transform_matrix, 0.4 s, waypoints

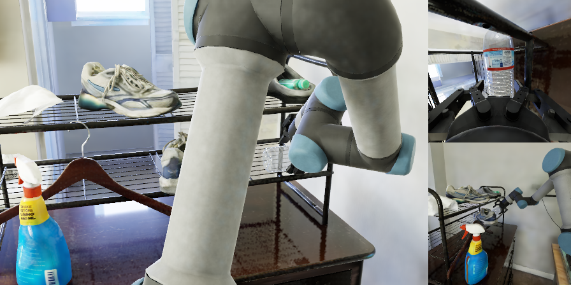R 672 -261 181, 70 4 -71, -71 2 -70, 74. Camera -365 162 588, 92 -21 -32, -22 -98 0
matrix: 0.016 -0.710 0.704 0.672 -0.999 0.021 0.044 -0.261 -0.046 -0.704 -0.709 0.181; gripper: 0.074

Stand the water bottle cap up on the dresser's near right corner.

matrix: 0.015 -0.708 0.706 0.676 -0.999 0.022 0.043 -0.262 -0.046 -0.706 -0.707 0.178; gripper: 0.034
